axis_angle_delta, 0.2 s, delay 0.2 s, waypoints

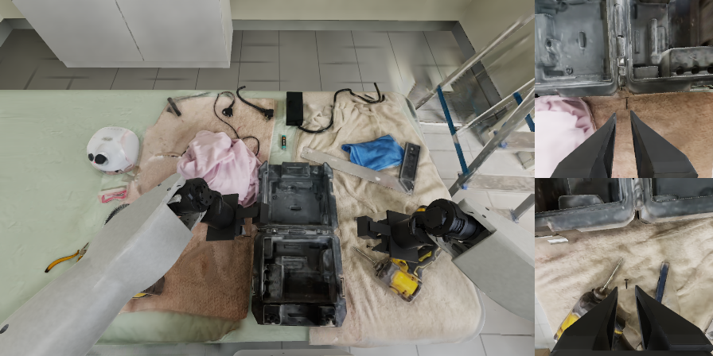R 476 -159 41, 4 26 -96, 99 -13 0, 26. L 512 170 53, 0 -38 -93, -100 5 -2, 21. Camera 328 111 678, 46 -1 -89, 0 -100 1

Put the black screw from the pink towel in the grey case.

right position: 0.0 0.0 0.0; gripper: 2.6
left position: -0.8 -1.3 -2.7; rotation: 0.75 0.66 -0.06 0.6; gripper: 2.2
